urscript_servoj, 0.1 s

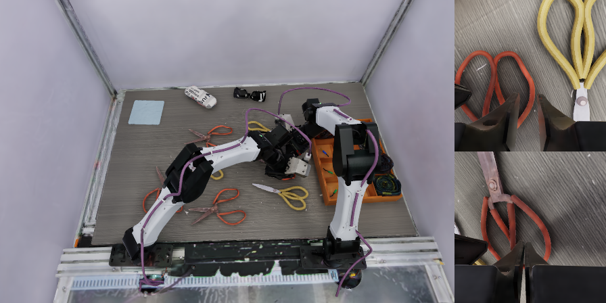R joints 4 121 86 -55 -34 -42, 356 -197 34, -5 57 -82, 71 -55 -43, 0. L joints -54 138 112 -38 26 53, 282 -170 35, -13 -59 -80, -92 36 -11, 22. Camera -169 -4 955, 51 3 -86, 2 -100 -3
servoj([0.0763, 2.1135, 1.4932, -0.9534, -0.6012, -0.7316]) # right
rq_move(255) # right
servoj([-0.9455, 2.4077, 1.9610, -0.6609, 0.4616, 0.9305]) # left
rq_move(192) # left

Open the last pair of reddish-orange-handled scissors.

servoj([0.0761, 2.1489, 1.4875, -0.9459, -0.6030, -0.7320]) # right
servoj([-0.9458, 2.4171, 1.9288, -0.6275, 0.4529, 0.9234]) # left
rq_move(190) # left
